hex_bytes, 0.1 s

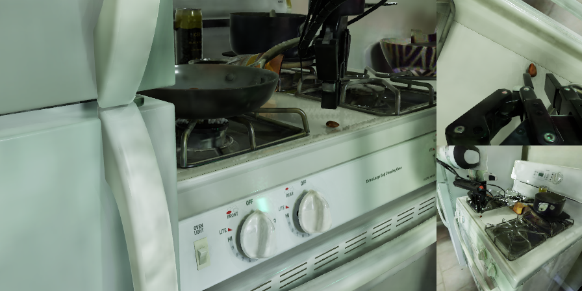R 160 151 700, 1 100 -2, -38 -2 -92, 22. Camera 194, 0 30 95, 100 0 0

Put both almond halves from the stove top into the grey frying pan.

7FC7FD82A800800800BFE
